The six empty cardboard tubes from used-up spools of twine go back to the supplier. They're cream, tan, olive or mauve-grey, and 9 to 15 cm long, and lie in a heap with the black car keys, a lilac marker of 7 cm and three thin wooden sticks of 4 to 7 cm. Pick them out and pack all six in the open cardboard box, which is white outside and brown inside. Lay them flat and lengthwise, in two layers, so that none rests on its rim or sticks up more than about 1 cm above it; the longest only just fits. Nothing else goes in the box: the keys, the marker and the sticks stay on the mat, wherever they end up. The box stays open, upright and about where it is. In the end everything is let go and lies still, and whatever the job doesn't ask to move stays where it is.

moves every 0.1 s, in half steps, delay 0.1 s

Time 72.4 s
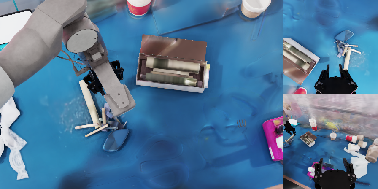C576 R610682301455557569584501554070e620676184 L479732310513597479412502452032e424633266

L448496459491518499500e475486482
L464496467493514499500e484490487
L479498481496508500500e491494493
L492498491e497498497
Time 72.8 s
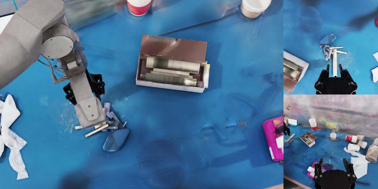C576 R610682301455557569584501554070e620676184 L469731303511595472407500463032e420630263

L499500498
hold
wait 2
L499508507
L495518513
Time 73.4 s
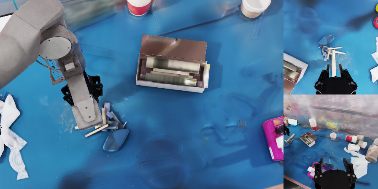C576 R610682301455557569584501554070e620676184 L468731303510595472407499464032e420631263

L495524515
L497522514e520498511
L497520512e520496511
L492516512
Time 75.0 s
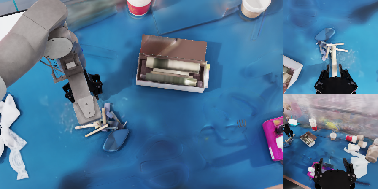C576 R610682301455557569584501554070e620676184 L467741306511595472407500464032e424635266

L501510497
L501508497
L501508497
L501508497
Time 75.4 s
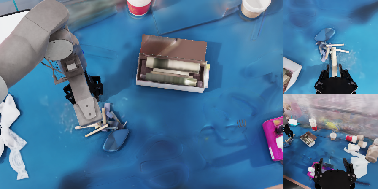C576 R610682301455557569584501554070e620676184 L467743306511595472407500464032e425636267

L501508497
L501508497
L501508497
L501508497
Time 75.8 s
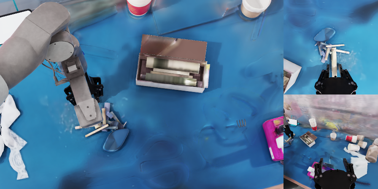C576 R610682301455557569584501554070e620676184 L468744305511595471407500464032e425637267

L501504497
hold
hold
hold
L500502500502498499479
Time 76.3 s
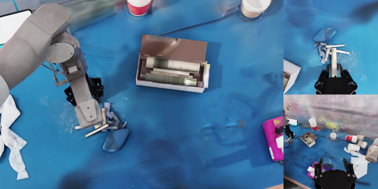C576 R610682301455557569584501554070e620676184 L468745305511595471407499464032e425637267

L500502500502498499479
L498500501500500500486
L498498501500500500495
L501500502500500500495
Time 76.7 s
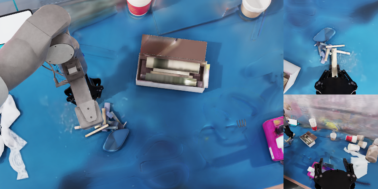C576 R610682301455557569584501554070e620676184 L468745305511595472407500463016e424637267

L502500499500500500495
L498496510500500500505
L493490520
L490488528
L492490523
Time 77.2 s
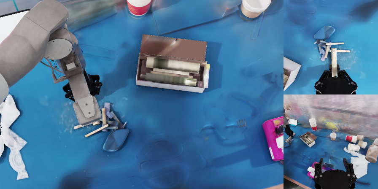C576 R610682301455557569584501554070e620676184 L466743307511595472407500463015e425637267

L497482512
L500474504
L502468504
L501468502
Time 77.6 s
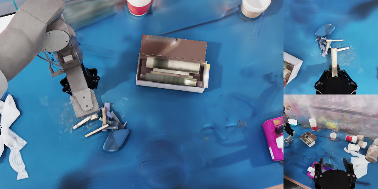C576 R610682301455557569584501554070e620676184 L466740309510595472407499463015e426635267

L501474502
L501474502
L500472500
L501468502
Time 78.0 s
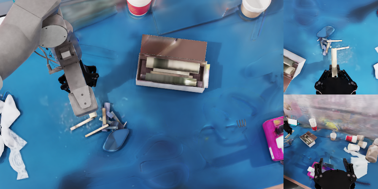C576 R610682301455557569584501554070e620676184 L466735309511595472407499463015e425632266

L501468502
L501474502e504474498
L501486502e506480500
L498496501
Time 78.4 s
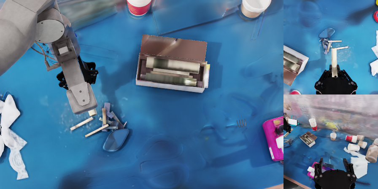C576 R610682301455557569584501554070e620676184 L466729310511595472407500463015e424628266

hold
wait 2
L504500500e500500500
L514502507502496499500e503504503
L527504517504490500500e506508504
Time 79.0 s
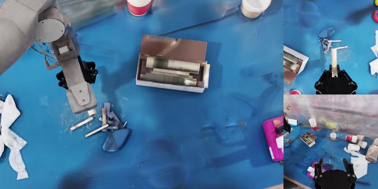C576 R610682301455557569584501554070e620676184 L466729310511595472407500463015e425628266

L541506524506484500500e509512507
L551508528507480501500e513516510
L559508532509474501500e515520511
L569508534508472499500e518522512
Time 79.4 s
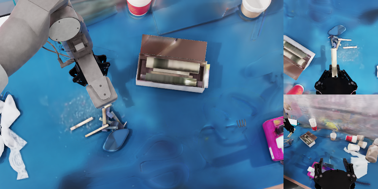C576 R610682301455557569584501554070e620676184 L474730315513597479413501451015e427630267

L573506534508470499500e521524513
L577506533508466499500e523528512
L576502531506464498500e523528512
L576500526503462497500e524530511
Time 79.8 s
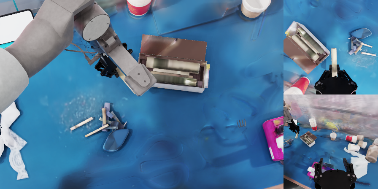C576 R610682301455557569584501554070e620676184 L489731322517598488427505432015e431635270

L575498523503460497500e526530511
L572498517501460497500e525530509
L567496511498462496500e525532509
L561494507496462495500e525530507
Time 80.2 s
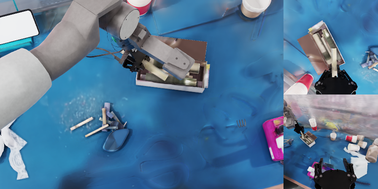C576 R610682301455557569584501554070e620676184 L503731327521598495449507414016e436640272

L554494503494464496500e524528505
L549494499493466499500e524526505
L542496495493470499500e521524504
L534496494492474497500e516520502
